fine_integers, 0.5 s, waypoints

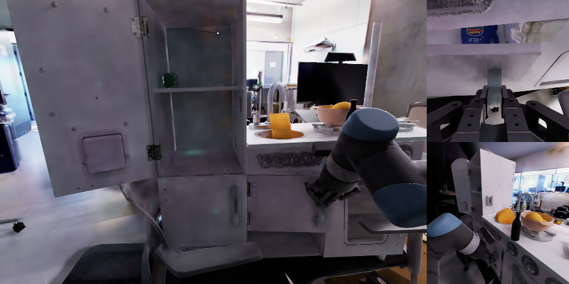R 612 -44 -159, 51 -22 -83, -40 -92 0, 13. Camera 198 399 152, 92 -30 -24, -32 -95 -4
61241,-4391,-15871,28384,-5955,8629,1284

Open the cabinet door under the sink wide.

55843,199,-15771,26142,-10391,7953,0
